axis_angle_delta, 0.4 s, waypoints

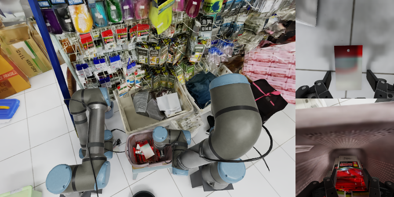R 181 -103 316, 0 -11 -99, -100 -9 1, 60. L 294 268 10, 0 0 -100, 49 -87 0, 79. Camera -102 4 1380, 54 -3 -84, -6 -100 0

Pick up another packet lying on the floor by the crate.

right position: 0.0 0.0 0.0; rotation: 0.99 -0.06 -0.15 0.1; gripper: 7.2
left position: 0.0 0.0 0.0; rotation: -0.01 0.44 -0.90 0.1; gripper: 4.4
